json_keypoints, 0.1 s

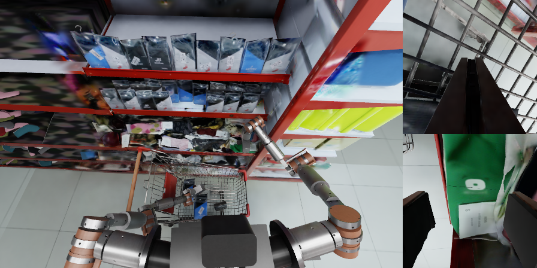R 546 -264 394, 8 -15 -99, 99 -8 9, 50. L 315 58 34, 17 -33 -93, 38 -85 37, 0. Camera 25 55 1538, 48 -2 -88, -4 -100 0
{"right": {"points": [536.4, -247.0, 512.5, 511.1, -261.5, 390.9, 580.8, -267.3, 397.4]}, "left": {"points": [295.0, 97.8, 145.8, 319.1, 49.8, 38.0, 311.4, 66.7, 30.7]}}

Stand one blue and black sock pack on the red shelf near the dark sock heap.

{"right": {"points": [536.4, -246.8, 512.5, 511.2, -261.4, 390.9, 580.8, -267.3, 397.4]}, "left": {"points": [292.6, 97.7, 145.2, 315.2, 50.0, 37.0, 307.5, 66.9, 29.7]}}
